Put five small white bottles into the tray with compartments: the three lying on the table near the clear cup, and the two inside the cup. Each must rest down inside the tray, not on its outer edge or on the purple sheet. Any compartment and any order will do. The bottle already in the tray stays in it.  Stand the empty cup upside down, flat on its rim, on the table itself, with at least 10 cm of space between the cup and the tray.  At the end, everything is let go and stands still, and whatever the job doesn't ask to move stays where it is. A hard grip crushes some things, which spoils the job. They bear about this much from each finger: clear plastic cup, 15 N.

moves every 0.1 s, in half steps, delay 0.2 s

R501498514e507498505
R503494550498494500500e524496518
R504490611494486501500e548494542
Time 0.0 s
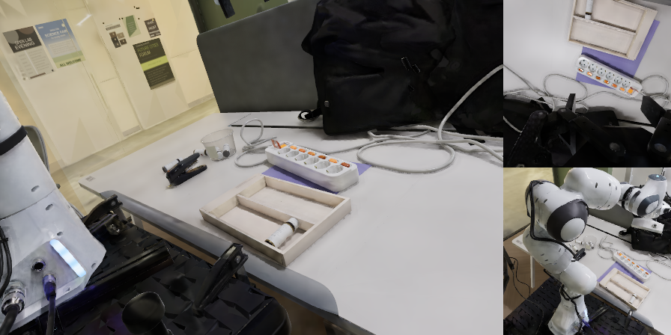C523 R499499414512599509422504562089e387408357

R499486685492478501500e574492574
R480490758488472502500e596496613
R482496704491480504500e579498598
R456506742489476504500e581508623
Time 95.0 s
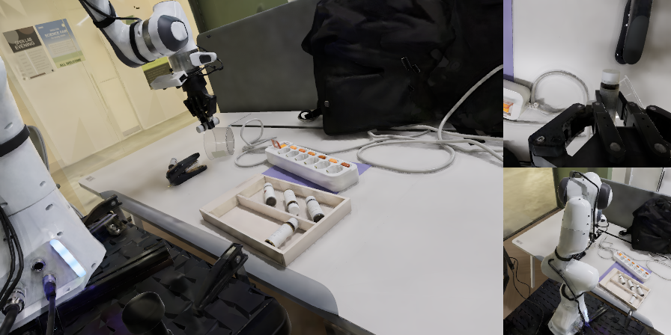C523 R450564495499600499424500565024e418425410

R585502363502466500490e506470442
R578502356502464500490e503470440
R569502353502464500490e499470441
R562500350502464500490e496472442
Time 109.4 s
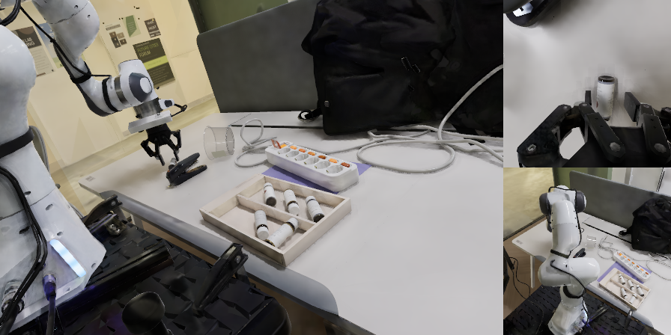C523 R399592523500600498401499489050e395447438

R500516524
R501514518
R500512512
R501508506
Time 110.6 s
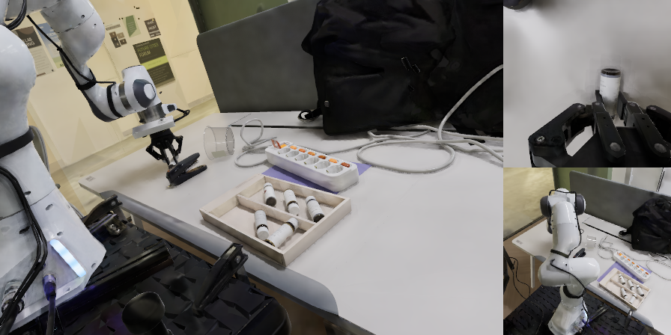C523 R398595527500600500401500489024e395452440

R501496496500500500477
R501496496
R501496496
R501496496
R499496496
R499496496
R499498496
R500466498
R500438498
R500398498
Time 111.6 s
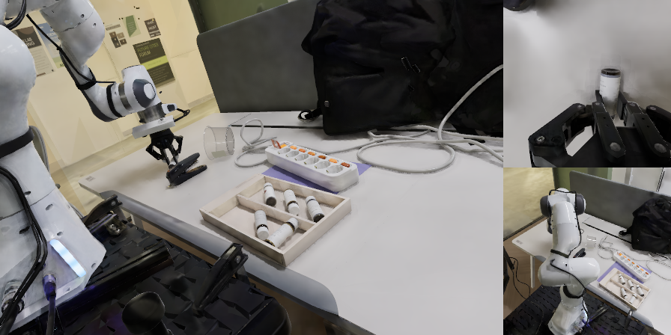C523 R399595527500600500401500489024e395450439

R499372492
R500358488
R499352484
R499368482
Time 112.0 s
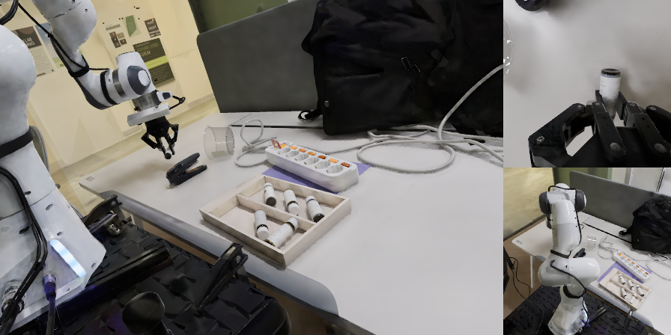C523 R399579529500600502401500489024e395442434

R499386482
R499430484
R499466486
R500494488
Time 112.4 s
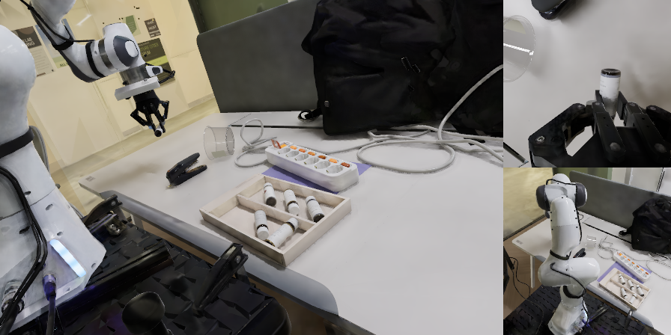C523 R399560528500600502401500489024e394433427

R501504492
R499506494
hold
hold
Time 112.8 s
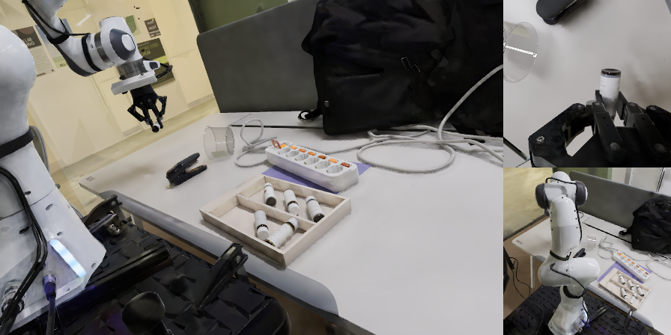C523 R399559526500600501401500489024e394431425

R499500506
R499500506
R499500508
R499500508
